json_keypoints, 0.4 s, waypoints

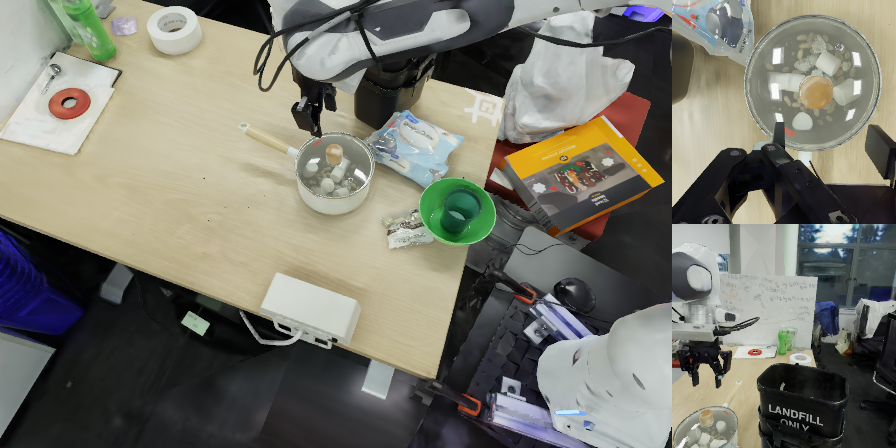R 620 -118 216, -11 -5 -99, -18 98 -2, 62. Camera 307 313 846, 25 -37 -89, -83 -56 0
{"arm": {"points": [633.9, -112.9, 335.1, 627.6, -158.9, 217.0, 612.8, -77.8, 215.0]}}

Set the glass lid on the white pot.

{"arm": {"points": [634.8, -113.4, 344.9, 625.8, -157.0, 226.1, 609.6, -76.2, 226.3]}}
